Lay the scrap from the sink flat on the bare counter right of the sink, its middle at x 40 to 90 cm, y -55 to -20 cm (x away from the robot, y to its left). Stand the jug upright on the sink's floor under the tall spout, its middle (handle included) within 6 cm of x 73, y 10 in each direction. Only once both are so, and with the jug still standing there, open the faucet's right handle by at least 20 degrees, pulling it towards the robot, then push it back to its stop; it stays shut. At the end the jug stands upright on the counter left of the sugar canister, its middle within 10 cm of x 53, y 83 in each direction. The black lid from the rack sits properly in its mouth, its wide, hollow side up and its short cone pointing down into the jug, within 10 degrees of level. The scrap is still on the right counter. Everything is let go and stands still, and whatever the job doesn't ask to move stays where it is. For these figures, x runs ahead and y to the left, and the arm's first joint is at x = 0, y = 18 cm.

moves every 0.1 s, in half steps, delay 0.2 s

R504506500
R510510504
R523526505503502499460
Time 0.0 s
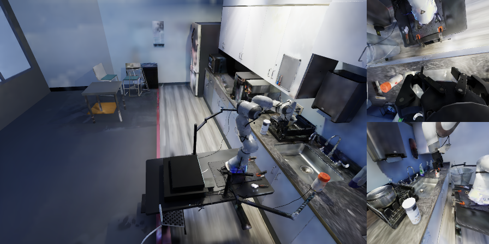C534 R730755569487596477508524597087e630666544

R537538509504502500460
R552554511506504501463
R563566513508506503474
R569570515508506503484
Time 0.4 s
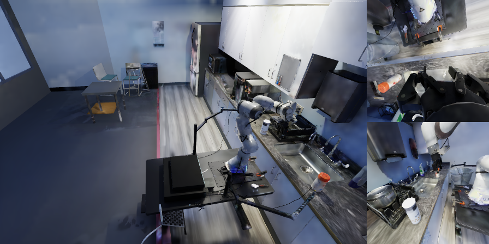C534 R734761571486597479508522597059e635666545

R573570515508506503494
R575568519509506501500
R577568517509508501500
R577566517511508502500
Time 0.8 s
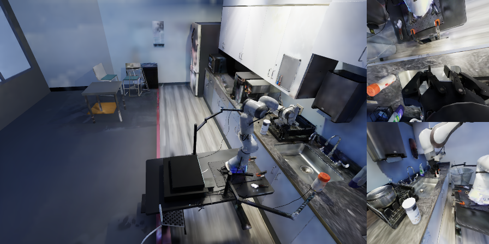C534 R742770572485597482509519598048e645665546

R577566517510508504500
R577568520510506504500
R576568522511506502500
R576570522511508502500
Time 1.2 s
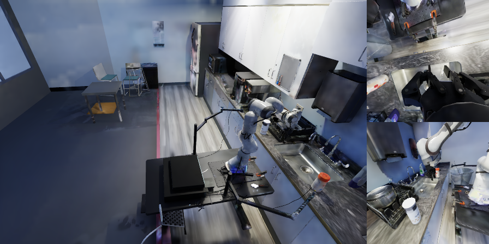C534 R751781574484598486511516598048e658666548

R576568522511508502500
R576568522511508502500
R576568522511508502500
R578570523511508502500
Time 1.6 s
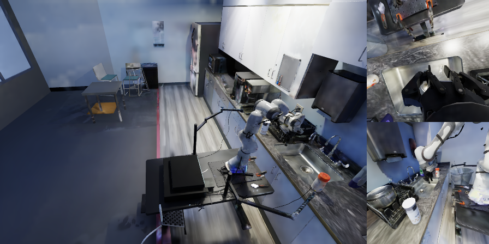C534 R760791577483598490513513598048e671670549

R578570523512508503500
R578570523512508503500
R578572523512506503500
R579572521511506502500
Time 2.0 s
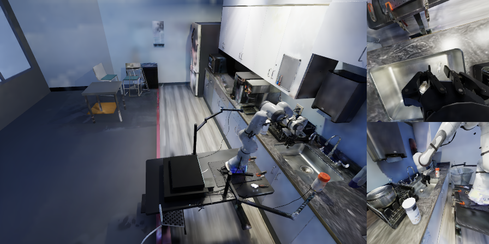C534 R769801579482598494515509598048e683676550

R579572521511506502500
R560550517511504502500
R556546516511504502500
R553540514509502501500
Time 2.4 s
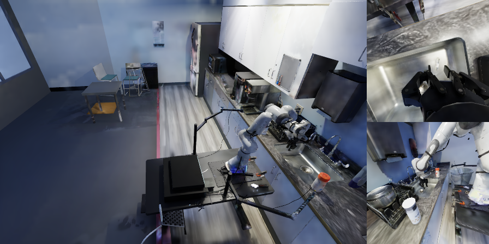C534 R779812581480598498518506598048e695683551

R550538515509502501500
R540528511507502500500
R536526511507500500500
R534522510507500500500
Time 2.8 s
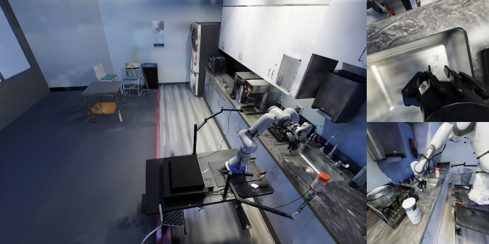C534 R784817583480598500519504598048e700688551

R532520508507500500500
R529518506507502500500
R526518507507502500500
R523514505507500500500
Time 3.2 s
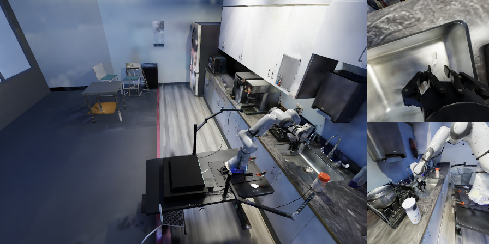C534 R787820584479598501520503598048e704692551

R523512505507500500500
R523512505507500500500
R520510506
R516508505
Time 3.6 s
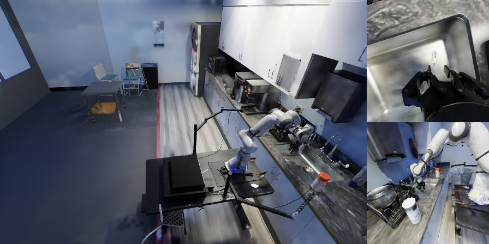C534 R789822584479598502520502598048e706694551

R512504503
R510502504
R508500503
R506500501
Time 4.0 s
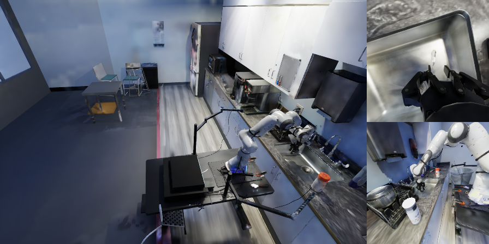C534 R790823584479598503520501598048e707695551

R504500500
hold
hold
hold
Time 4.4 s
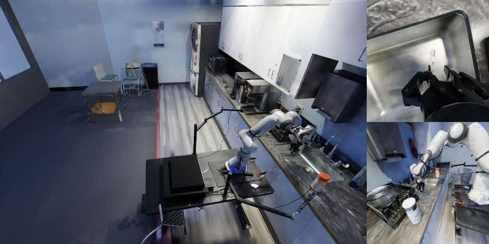C534 R791823585479598505520499598048e707695551

hold
R497510501
R496518500
R490542501
R485562502
R477580502
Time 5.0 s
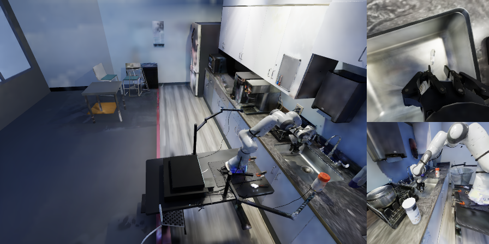C534 R791826585479598505520499598048e708697551

R473590502497502501500
R471590501
R474582500
R478560501
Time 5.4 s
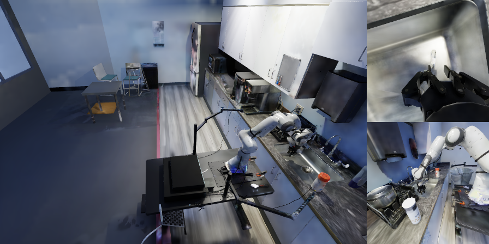C534 R788838585479598506521498598048e711701552

R483548501
R484538499
R487534499
R487530499
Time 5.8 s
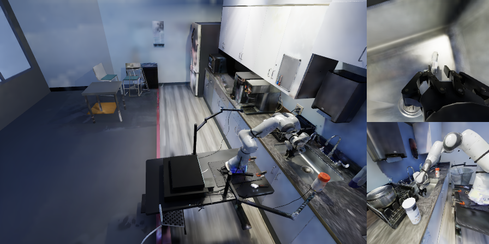C534 R786847586479598506521498598048e714706553

R488520497
R489516498
R489514498
R489516498
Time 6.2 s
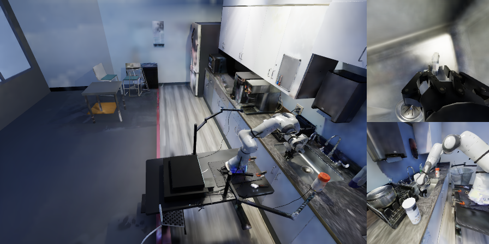C534 R785851586479597507521498598048e715708553

R489518498
R490514496
R490512496
R492510497
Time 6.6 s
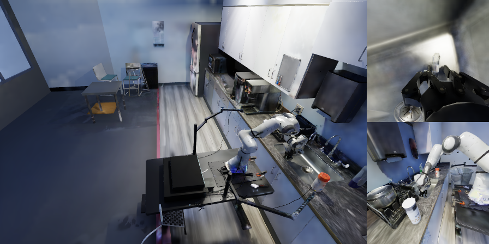C534 R785853586479597507521498598048e716709553

R492506497
R492502497
R495500497
R495500497
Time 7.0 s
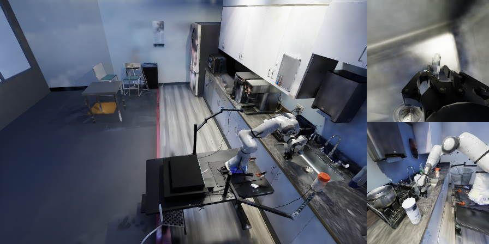C534 R784855586479597507521498598048e716710553

R495500497
R495500497
R495498497
R495498497
R493498496
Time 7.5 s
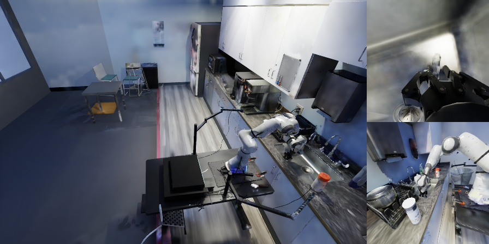C534 R784855586479598505521499598048e716710554

R493498496
R493498496
R495498497
R495498497
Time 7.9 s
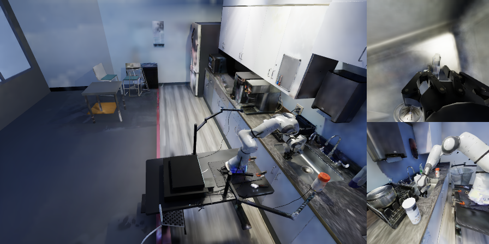C534 R784855586480598505521500598048e716710554

R497498498
hold
hold
hold
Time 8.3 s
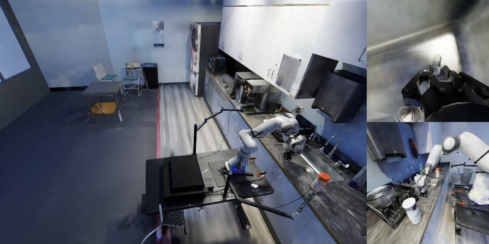C534 R784855586479598504521500598048e716709554

hold
R502498501500500500460
R502498501500500500460
R500500500500500500460
R500502500500500500465
